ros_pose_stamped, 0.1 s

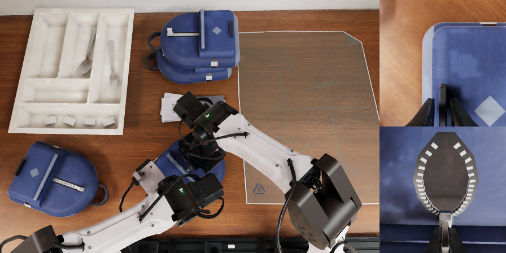R 229 72 83, -24 27 -93, -70 -71 -2, 6. L 153 148 87, 28 31 -91, 72 -69 -2, 15. Camera 59 55 896, 32 3 -95, 5 -100 -2
right_pose: {position: {x: 0.2294, y: 0.0718, z: 0.0826}, orientation: {x: -0.910, y: 0.373, z: 0.165, w: 0.080}}
right_gripper: {position: 0.0059}
left_pose: {position: {x: 0.1533, y: 0.1480, z: 0.0871}, orientation: {x: -0.900, y: -0.381, z: -0.192, w: 0.093}}
left_gripper: {position: 0.0149}

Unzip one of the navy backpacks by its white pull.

right_pose: {position: {x: 0.2286, y: 0.0731, z: 0.0828}, orientation: {x: -0.910, y: 0.372, z: 0.166, w: 0.081}}
right_gripper: {position: 0.0321}
left_pose: {position: {x: 0.1544, y: 0.1482, z: 0.0968}, orientation: {x: -0.899, y: -0.381, z: -0.196, w: 0.091}}
left_gripper: {position: 0.0324}
